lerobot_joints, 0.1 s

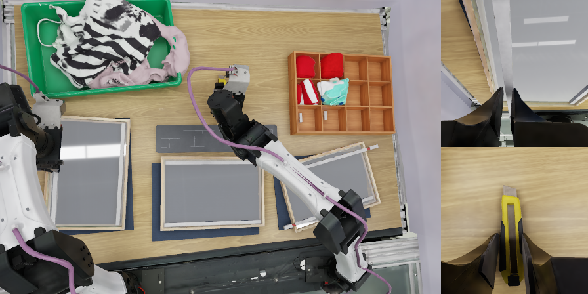R joints 41 141 113 -17 32 27, 507 34 23, 78 -1 -63, 0 -100 2, 28. L joints 23 121 98 -72 -1 24, 314 461 60, -10 -1 -99, 0 -100 1, 9. Camera 304 199 864, 7 -18 -98, -2 -98 18
{"right_j1.pos": 41.0, "right_j2.pos": 141.0, "right_j3.pos": 112.5, "right_j4.pos": -17.4, "right_j5.pos": 31.9, "right_j6.pos": 27.0, "right_grip.pos": 30, "left_j1.pos": 23.3, "left_j2.pos": 120.8, "left_j3.pos": 97.9, "left_j4.pos": -72.1, "left_j5.pos": -1.4, "left_j6.pos": 23.7, "left_grip.pos": 9}

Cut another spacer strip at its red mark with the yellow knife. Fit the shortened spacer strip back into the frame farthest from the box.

{"right_j1.pos": 41.4, "right_j2.pos": 142.5, "right_j3.pos": 111.4, "right_j4.pos": -8.2, "right_j5.pos": 35.7, "right_j6.pos": 25.3, "right_grip.pos": 0, "left_j1.pos": 23.8, "left_j2.pos": 121.7, "left_j3.pos": 97.8, "left_j4.pos": -69.9, "left_j5.pos": -1.8, "left_j6.pos": 27.4, "left_grip.pos": 0}
